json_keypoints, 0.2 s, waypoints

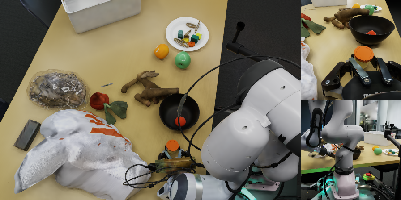R 302 35 33, 30 -82 -48, -93 -36 2, 46. Camera 297 360 1074, 13 -44 -89, -96 -26 -1
{"arm": {"points": [265.8, 133.2, 90.7, 332.7, 46.4, 31.8, 271.6, 23.0, 33.2]}}

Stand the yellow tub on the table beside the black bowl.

{"arm": {"points": [270.0, 140.5, 85.7, 342.7, 55.1, 28.6, 271.8, 27.9, 29.4]}}
